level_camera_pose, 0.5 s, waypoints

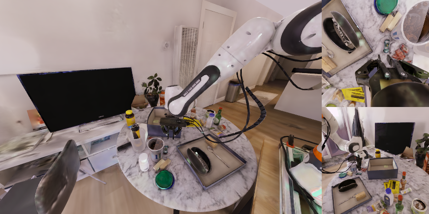R 56 486 512, -1 99 -10, -98 1 18, 31. Camera 582, -1 45 89, 100 2 0
R514622378499599490402501518031

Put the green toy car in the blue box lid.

R511625376498599487402501519030
